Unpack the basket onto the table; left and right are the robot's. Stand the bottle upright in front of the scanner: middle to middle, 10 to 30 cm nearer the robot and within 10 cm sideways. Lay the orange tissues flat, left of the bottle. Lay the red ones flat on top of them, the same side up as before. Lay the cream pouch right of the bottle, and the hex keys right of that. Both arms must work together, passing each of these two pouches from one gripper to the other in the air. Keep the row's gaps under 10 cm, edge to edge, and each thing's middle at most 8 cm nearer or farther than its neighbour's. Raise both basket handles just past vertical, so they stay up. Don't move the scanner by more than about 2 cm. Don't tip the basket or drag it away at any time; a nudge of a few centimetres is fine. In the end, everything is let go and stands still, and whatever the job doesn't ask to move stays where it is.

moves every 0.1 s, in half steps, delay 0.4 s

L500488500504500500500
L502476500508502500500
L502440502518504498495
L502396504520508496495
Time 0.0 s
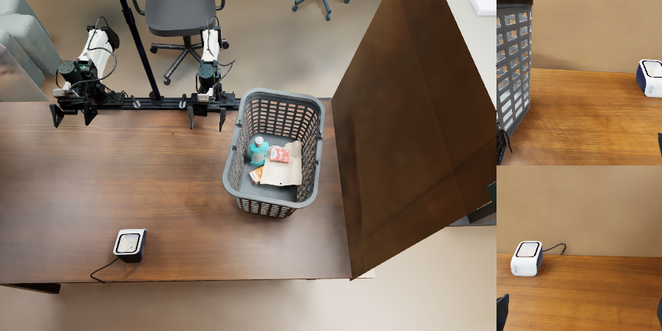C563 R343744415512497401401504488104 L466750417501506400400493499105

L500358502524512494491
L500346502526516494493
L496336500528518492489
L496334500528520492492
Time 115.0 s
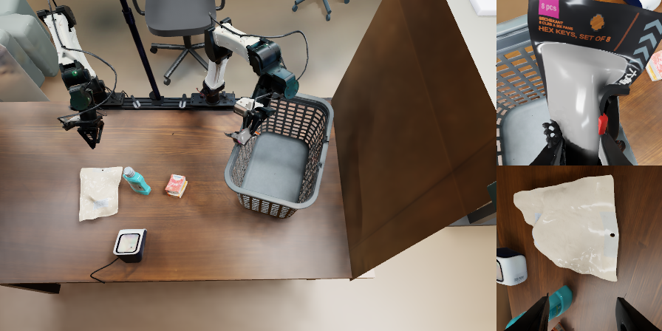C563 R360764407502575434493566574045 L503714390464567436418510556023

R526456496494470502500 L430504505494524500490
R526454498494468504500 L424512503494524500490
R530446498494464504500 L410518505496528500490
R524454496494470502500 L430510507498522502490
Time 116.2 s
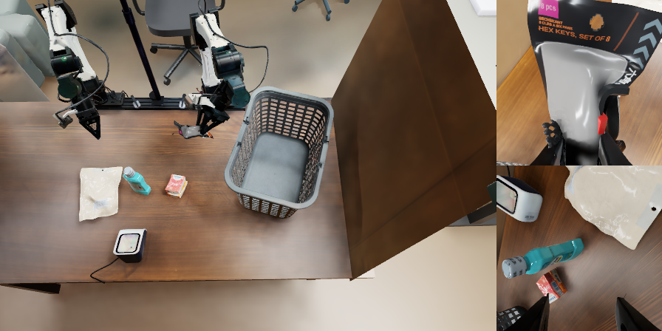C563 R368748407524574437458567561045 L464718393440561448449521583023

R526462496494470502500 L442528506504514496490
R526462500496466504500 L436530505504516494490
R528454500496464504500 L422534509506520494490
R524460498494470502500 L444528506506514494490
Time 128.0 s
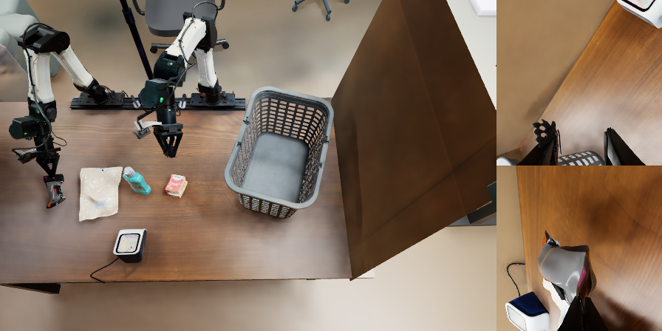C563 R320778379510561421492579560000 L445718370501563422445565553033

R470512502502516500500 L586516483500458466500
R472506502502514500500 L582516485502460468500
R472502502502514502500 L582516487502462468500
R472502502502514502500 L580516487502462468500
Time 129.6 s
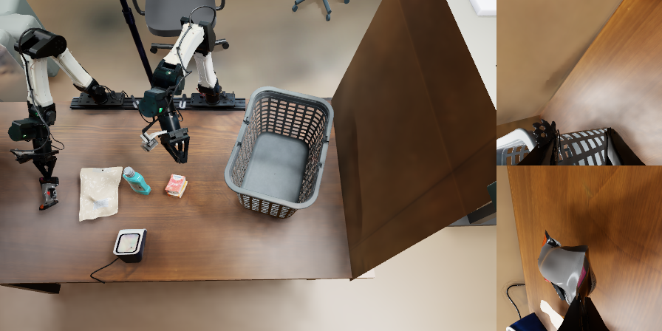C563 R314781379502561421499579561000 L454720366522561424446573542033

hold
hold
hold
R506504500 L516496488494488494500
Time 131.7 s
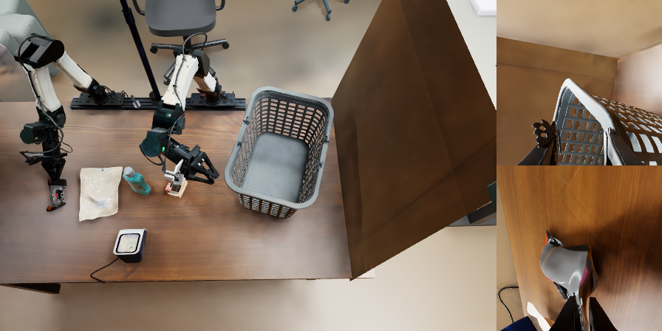C563 R318788380500560420501580560014 L481715348582521446465592483033

R498438534496500502506 L504524506506498498500
R496418534494498502506 L502518506
R492406530494498504509 L502520506
R494406522492498504506 L502518506
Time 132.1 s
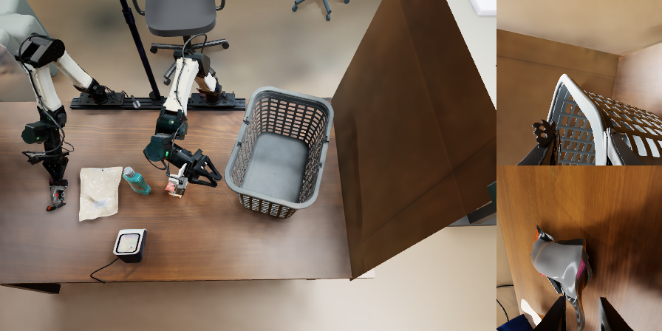C563 R319789382501563422502578563021 L483720349583520449466592481033

R496408510492496504500 L502518506
R492426494488494504500 L502516504
R490426488488494506505 L502512504
R494434494490494504505 L500506502
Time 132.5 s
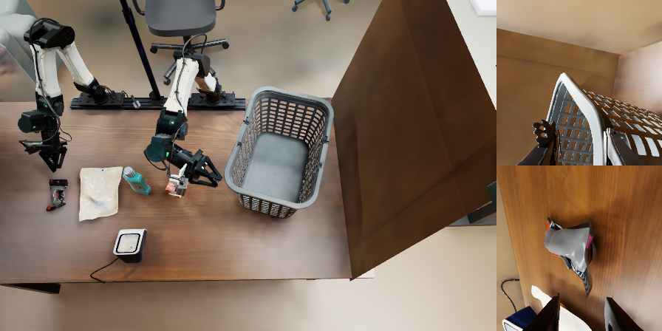C563 R319780389500565424503576565031 L483720349584520449466592481033

R494430494490494504500 L500504502
R492428492488496506500
R494438492488496506500
R494446492490496504500
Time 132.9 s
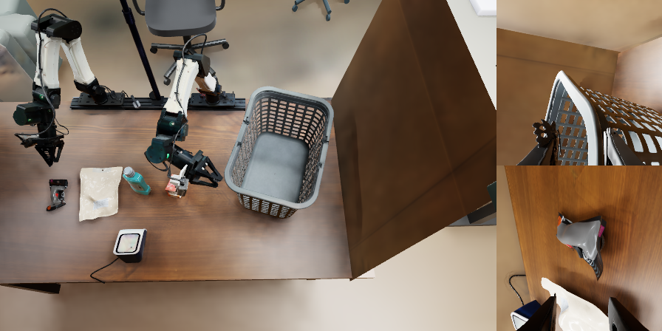C563 R319773391500565424503576565035 L483722349584520449467593482033

R494448494492496504500
R494448494490496504500
R494444492490496504500
R494446492490496504500
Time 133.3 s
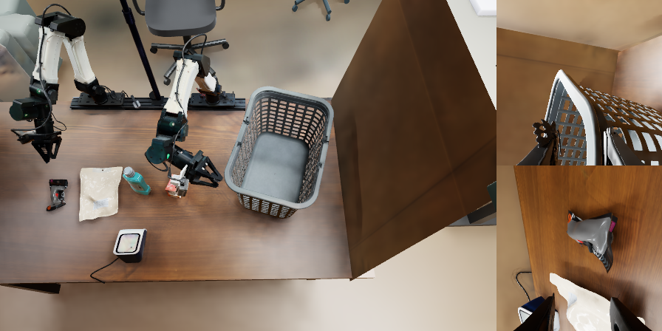C563 R319768392500564423503577564037 L483722350584520450467593483033

R494452492490496504500
R496458492490494504500
R496462494490494504500
R496464492490496504500
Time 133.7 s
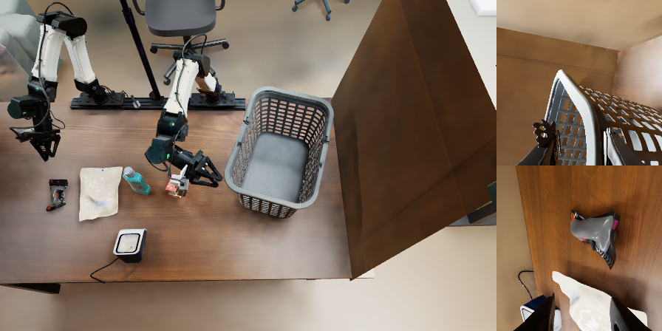C563 R319765393500565424503576565037 L483722350584520450467593483033

R496464492492496504500
R496464492492496504500
R496468494492496504500
R498482496494496502500
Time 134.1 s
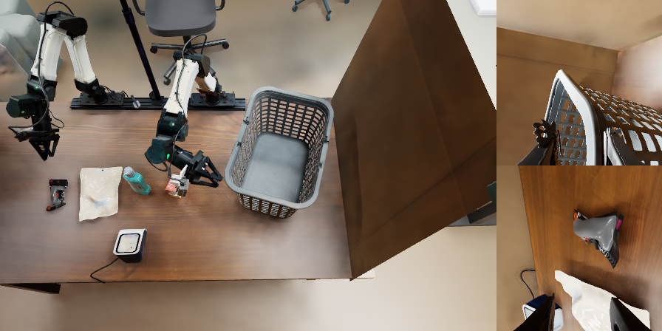C563 R319764392500564423503577564037 L483722350584520450467593483033

R500494500
hold
hold
hold
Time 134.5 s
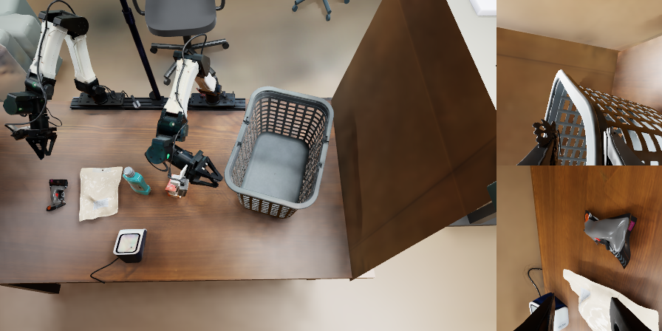C563 R318760392500561421501579561037 L483723350584520450467593483033

hold
hold
L504502502
L508506504502498502500
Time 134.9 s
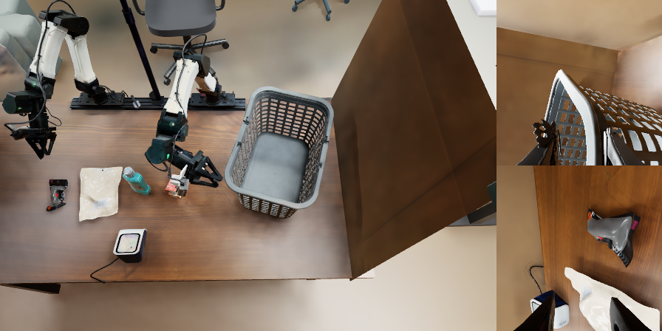C563 R319759392501561421500579561037 L483723350584520450467593483033

L514508508
L520508510502496504500
L524508510502494504500
L522506510500494504500
L522504508500496504500
L520504508500496504500
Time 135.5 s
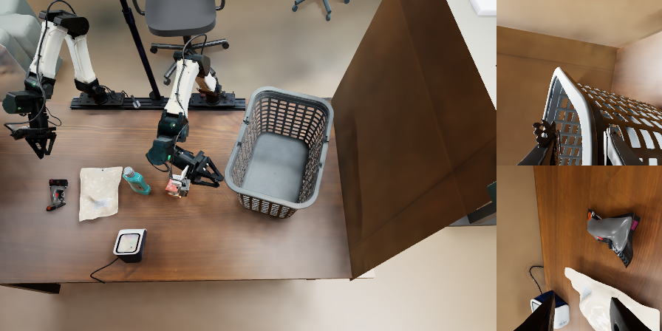C563 R318759392501561421500579561037 L484724350584521451467593484033

L520506508502496504500
L518506508502496504500
L516504506
L518502506
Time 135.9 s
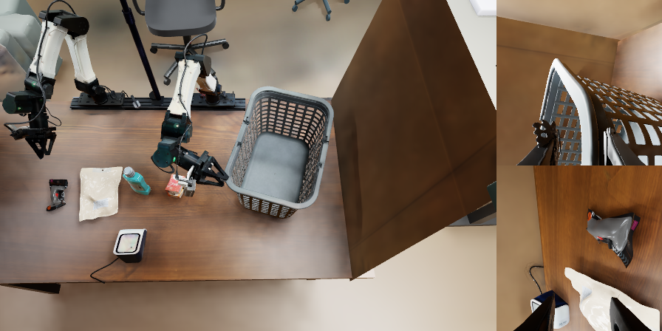C563 R318759392501561421500579561037 L488726352586523454467593484033

L522500506502496502500
L524502508
L524498510502494500500
L524496510502494500500
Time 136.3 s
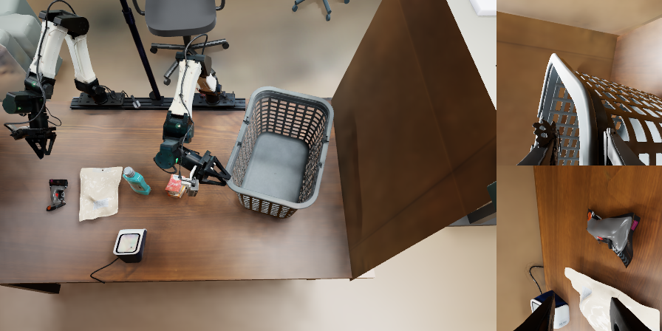C563 R318759392501561421500579561037 L489727353586524456466593484033

L522490510502494496500
L520484510502492494500
L520476510500492490500
L520468510500490488500
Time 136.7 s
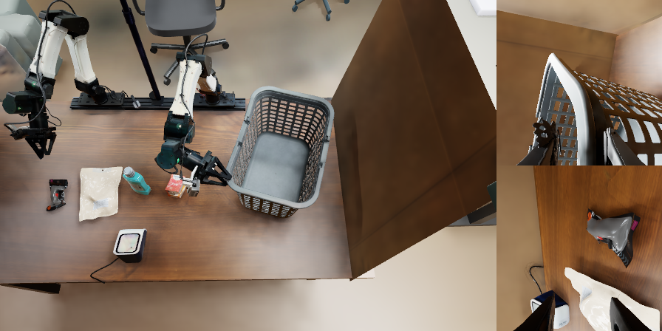C563 R318759392501561421500579561037 L490727353586525456465592484033

L520462512500488484500
L520456514500486482500
L518454516500486482500
L516460514502488484500
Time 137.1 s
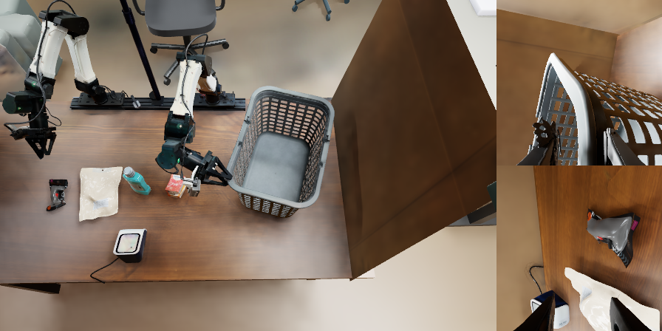C563 R318759392501561421500579561037 L491727353587524456466592483033

L510470508502492490500
L506478506502496494500
L506484504
L504484502
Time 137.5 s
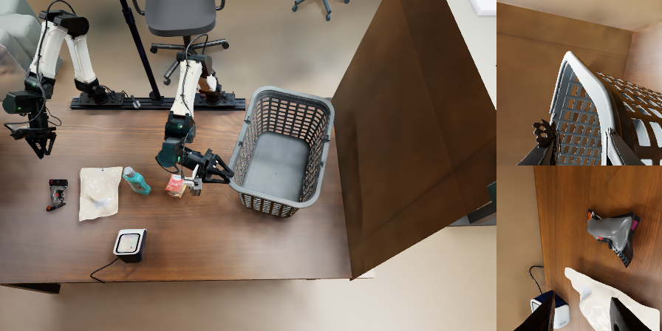C563 R318759392501561421500579561037 L492723353590517460473594480033

L504486502
L504486502
L504486502
L502486502
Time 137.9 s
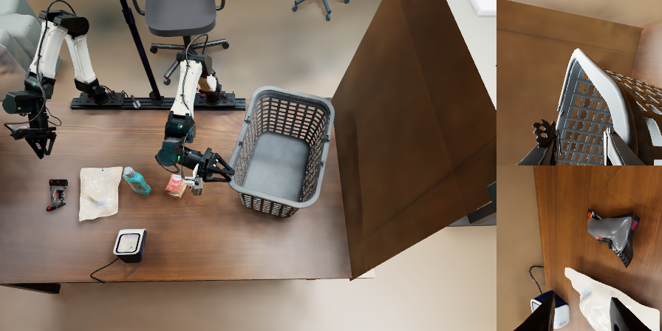C563 R318759392501561421500579561037 L493721354591515462476595480033

L502488502
L500488500
L500488500
L500488500
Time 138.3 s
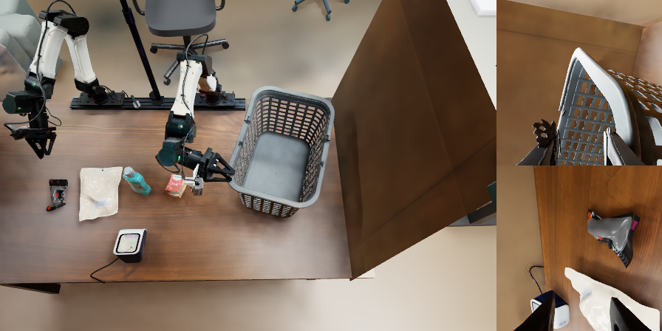C563 R318759392501561421500579561037 L493721354591515462477595481033

L500490500
L500490502
L500492502
L500494502
hold
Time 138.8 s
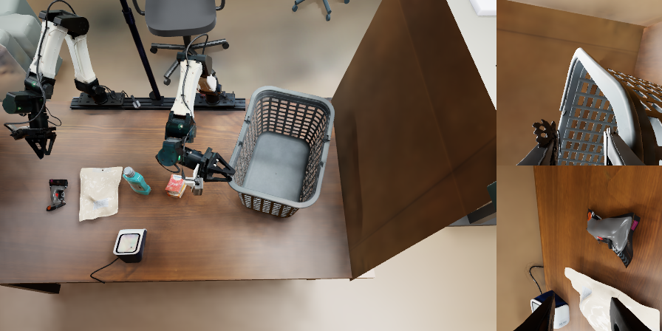C563 R318759392501561421500579561037 L493721354591515462477595481033

hold
hold
hold
L496504498
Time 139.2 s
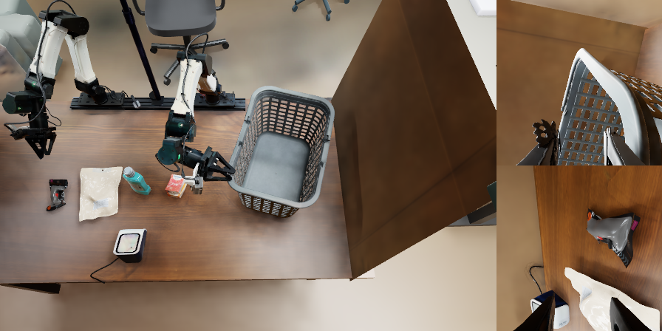C563 R318759392501561421500579561037 L493720354591514462477595480033

L492506496500504502500
L482512492500508504500
L476516488500510508500
L474518488500512508500
L474522484500512510500
L472524484500514510500
L470526484500514512500
L470528484500514512500
L468530484502514512500
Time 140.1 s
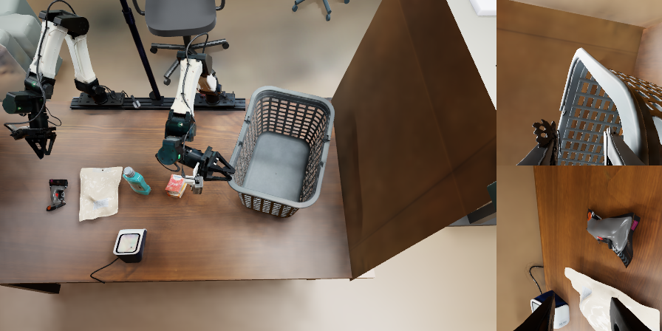C563 R318759392501561421500579561037 L493720354591515462476595480033

L468528484500514512500
L470524484500512510500
L474520486500510508500
L476518488502510506500
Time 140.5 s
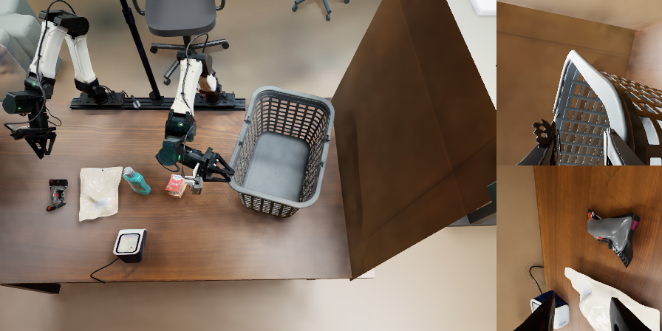C563 R318759392501561421500579561037 L493722354590519459472594481033

L476516488502510506500
L476516490502510506500
L476516490502508504500
L480514492502506504500
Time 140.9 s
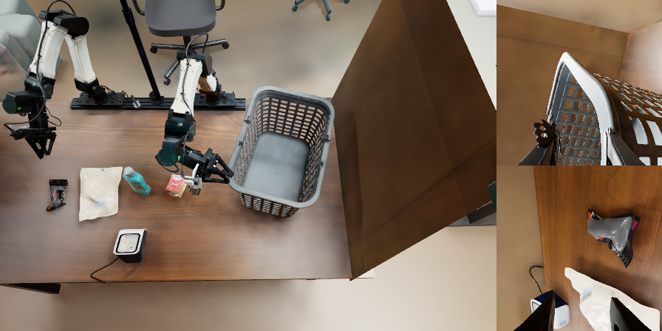C563 R318759392501561421500579561037 L492723353588521458469593481033

L488510494
L496508496
L498506496
L500506498
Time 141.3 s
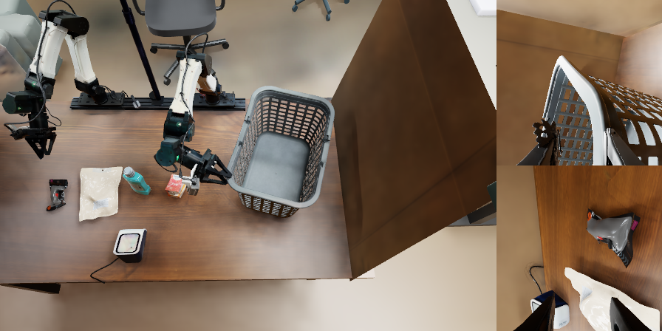C563 R318759392501561421500579561037 L490724353587522456467593482033

L500506498
L500506498
L500506498
L500506498
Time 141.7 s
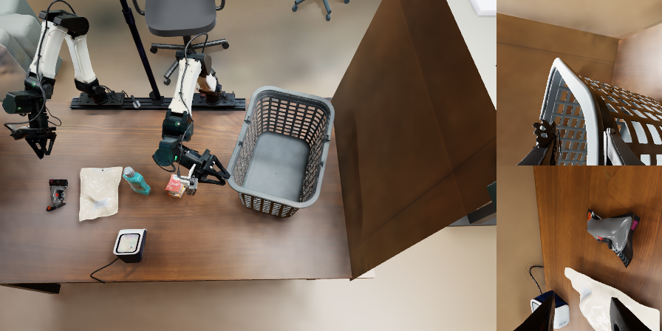C563 R318759392501561421501579561037 L489724352586523455466592483033

L500506498
L500506498
L500508498
L500508498
L500506500
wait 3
L502504502
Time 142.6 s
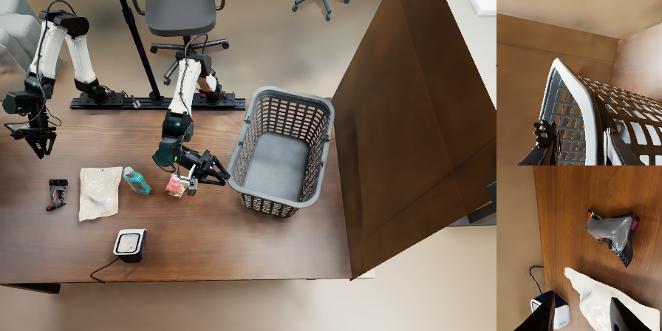C563 R318759392501561421501579561037 L489725352586523455466592483033

L504506502
L512510506502498502500
L518512508504496502500
L522516510504496504500
L526516510502496504500
L530514510502494504500
L532514512504494504500
L530512512502494502500
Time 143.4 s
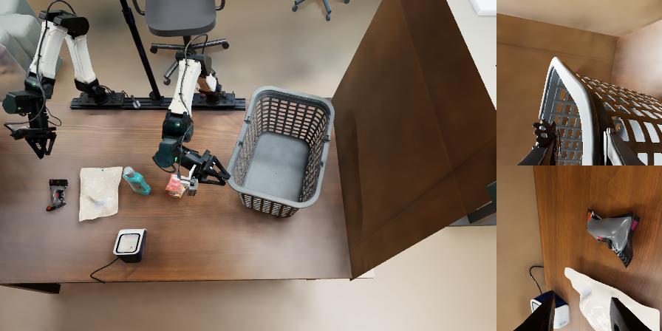C563 R318759392501561421501579561037 L489726353586524455466593484033

L528510508500494502500
L530508510502494502500
L532506512500492500500
L532500512500492498500
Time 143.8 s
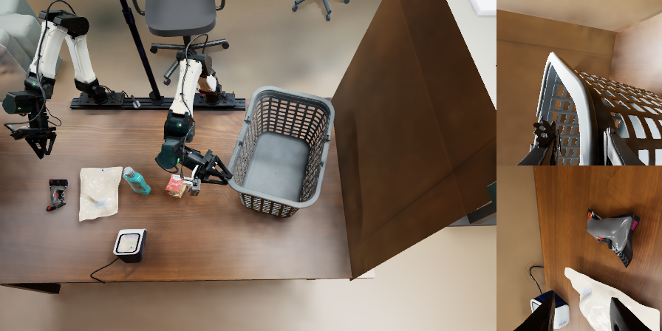C563 R318759392501561421501579561037 L490727353586526457465593485033

L530494512500490494500
L532488512500488492500
L532480512498488488500
L532470514498486484500
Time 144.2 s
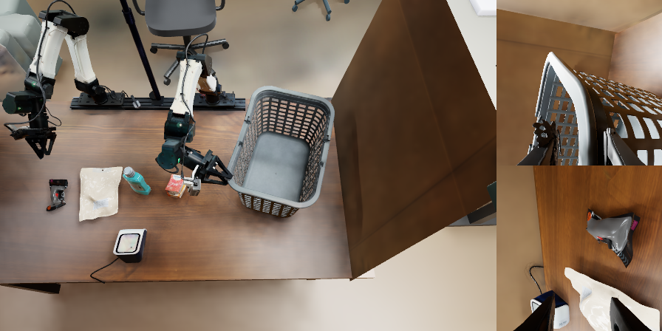C563 R318759392501561421501579561037 L491727353586526456464592485033

L532466518500484480500
L528470520504484482500
L526476520506486484500
L522484518506490488500
L520490514504492492500
L520496514504492494500
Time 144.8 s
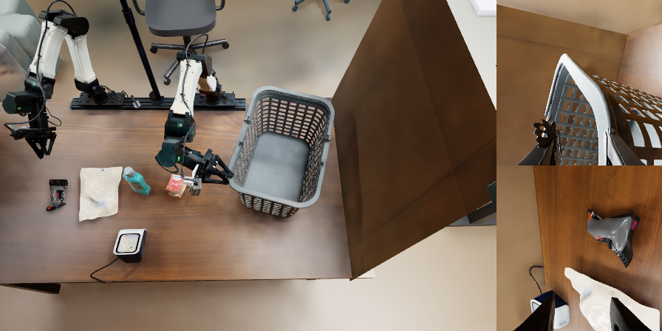C563 R318759392501561421501579561037 L492723353589520458470593480033

L518498514504492496500
L518498514504494496500
L518498512502494496500
L518498510502494498500
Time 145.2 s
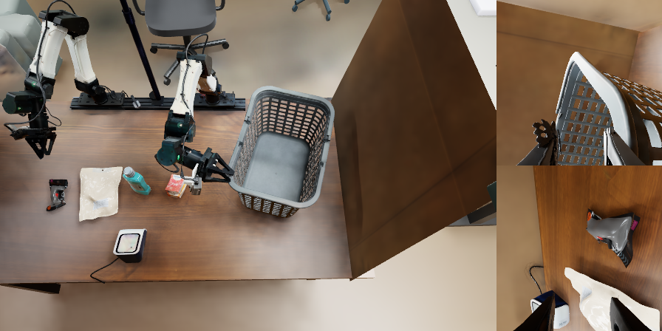C563 R318759392501561421501579561037 L492721353590516460474594480033

L514502510
L506502508
hold
hold
